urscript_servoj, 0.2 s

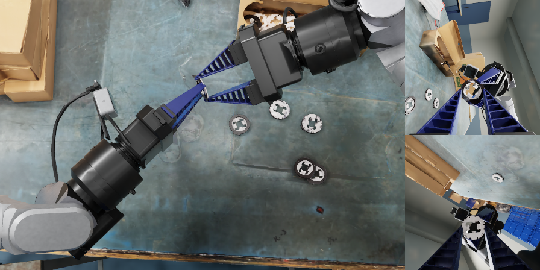R joints 88 -177 -102 -45 -163 80 -39, 443 23 167, -19 87 -46, -72 -44 -54, 37. L joints 115 145 92 -130 -59 46 -125, 437 35 162, 77 -64 3, -8 -4 100, 37. Camera 152 19 862, 29 1 -96, 5 -100 1
servoj([1.5333, -3.0860, -1.7847, -0.7901, -2.8453, 1.3945, -0.6782]) # right
rq_move(165) # right
servoj([2.0073, 2.5347, 1.6050, -2.2776, -1.0335, 0.8008, -2.1731]) # left
rq_move(165) # left

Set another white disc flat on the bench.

servoj([1.5342, -3.0770, -1.7847, -0.8076, -2.8433, 1.3822, -0.6816]) # right
rq_move(255) # right
servoj([1.9979, 2.5340, 1.5956, -2.2793, -1.0322, 0.8050, -2.1752]) # left
rq_move(255) # left
